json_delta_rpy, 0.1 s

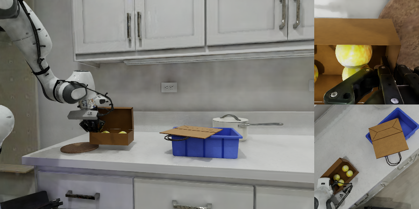R 429 278 62, 23 26 -94, -73 68 1, 1. Camera 104 -696 267, 60 80 -5, 80 -60 -2

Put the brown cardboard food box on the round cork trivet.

{"arm": {"position": {"x": -9.7, "y": 9.1, "z": -0.5}, "rotation": {"roll": 0.0, "pitch": 0.0, "yaw": -0.5}, "grip": 0.00}}
